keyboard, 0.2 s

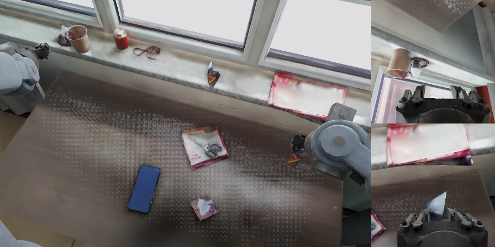R 338 704 314, 19 90 39, 89 1 -45, 35. L -465 602 607, -29 51 81, -94 0 -34, 50. Camera 916, 0 87 49, 100 0 0

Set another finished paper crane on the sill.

R> a22 r17 w45 q10 x2 L> x1
